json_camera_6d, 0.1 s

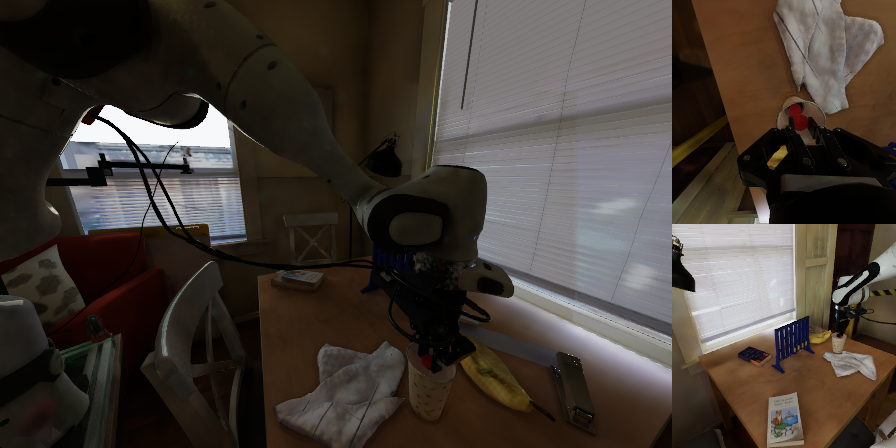R 178 253 373, 0 97 23, -30 -22 93, 30. Camera 453, 0 -97 -24
{"arm": {"position": [0.178, 0.253, 0.373], "rotation": [-0.955, 0.065, -0.290, -0.297, -0.224, 0.928], "gripper": 0.030}}

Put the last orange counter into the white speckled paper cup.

{"arm": {"position": [0.179, 0.253, 0.374], "rotation": [-0.954, 0.068, -0.292, -0.300, -0.231, 0.926], "gripper": 0.000}}
